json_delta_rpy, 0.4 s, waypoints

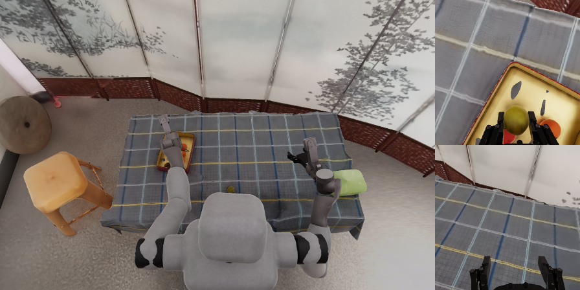R 471 -354 259, 80 17 -57, 23 -97 4, 70. L 648 291 79, 50 18 -84, 34 -94 0, 33. Camera -103 32 1397, 48 -1 -88, -2 -100 -1

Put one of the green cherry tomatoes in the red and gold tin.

{"left": {"position": {"x": 5.3, "y": -0.9, "z": -27.4}, "rotation": {"roll": -0.2, "pitch": 0.5, "yaw": 0.0}, "grip": 0.38}}
